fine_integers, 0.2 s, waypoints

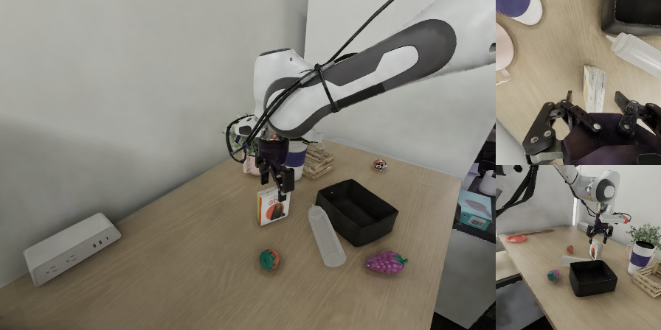R 761 97 94, -2 1 -100, -92 40 2, 85. Camera 476 525 501, 56 -64 -53, -77 -64 -4
76059,9698,9417,17181,-26193,-262,8513

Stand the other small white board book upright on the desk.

75844,9669,15885,17218,-26146,-215,8794
